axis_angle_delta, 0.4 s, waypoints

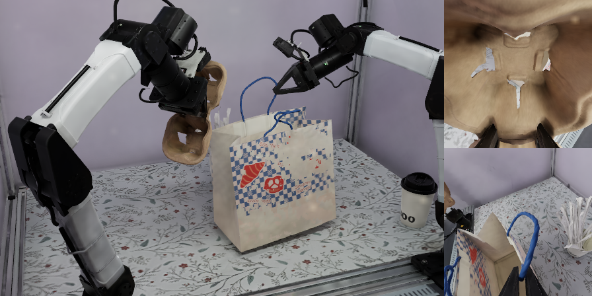R 352 -94 347, 14 87 -47, 93 -27 -23, 5. L 176 172 379, 48 -51 -71, -73 -68 0, 33. Camera -772 430 721, 87 -29 -40, -32 -95 0

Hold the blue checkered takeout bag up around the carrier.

right position: -2.0 3.0 1.2; rotation: 0.31 -0.06 0.95 11.9; gripper: 0.0
left position: 0.0 0.0 0.0; rotation: -0.98 0.00 -0.17 0.4; gripper: 2.8
